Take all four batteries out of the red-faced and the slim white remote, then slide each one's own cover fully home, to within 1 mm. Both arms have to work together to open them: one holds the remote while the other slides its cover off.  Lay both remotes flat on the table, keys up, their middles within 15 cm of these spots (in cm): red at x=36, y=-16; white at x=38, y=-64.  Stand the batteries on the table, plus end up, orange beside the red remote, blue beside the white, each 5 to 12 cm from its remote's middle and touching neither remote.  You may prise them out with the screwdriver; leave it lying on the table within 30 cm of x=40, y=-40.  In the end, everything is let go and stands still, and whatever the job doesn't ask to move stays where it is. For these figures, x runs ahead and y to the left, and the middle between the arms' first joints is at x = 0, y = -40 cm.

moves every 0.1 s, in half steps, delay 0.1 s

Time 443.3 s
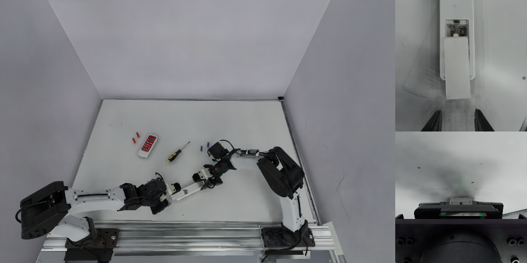C556 R500738336435568467544500410036 L463735319541589520544500410036

L529494516
L528492514
L524494511
L522494510
L519494509
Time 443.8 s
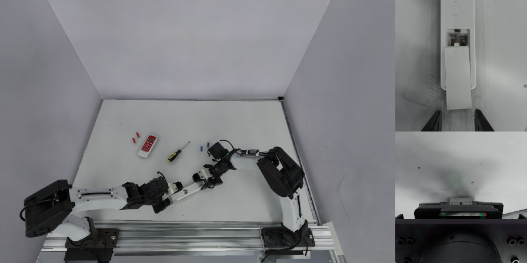C556 R500738336435568467544500410036 L465735320542589520544500410036

L517496508
L517494508
L517496508
L514496507
L508498503
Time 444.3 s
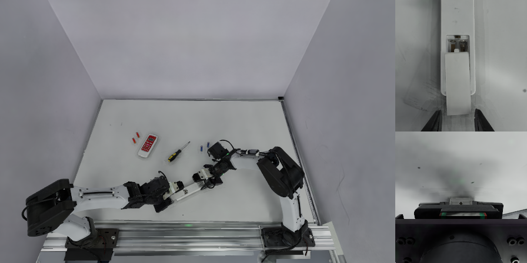C556 R500738336435568467544500410036 L466734321542588521544500410036

hold
hold
hold
L500500500502500499491
L500500500502500499491
L500500500502500499494
